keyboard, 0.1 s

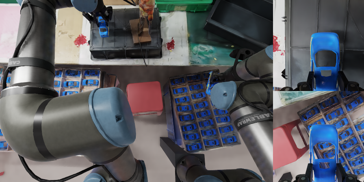R 386 618 151, 0 100 -1, 96 0 -30, 41. L -187 584 463, 0 100 0, 100 0 9, 42. Camera 758, -2 98 18, 100 2 0

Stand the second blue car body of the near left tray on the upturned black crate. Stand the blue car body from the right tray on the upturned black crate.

R> a14 r15 w4 q2 x40 L> d10 f2 w22 e3 x40
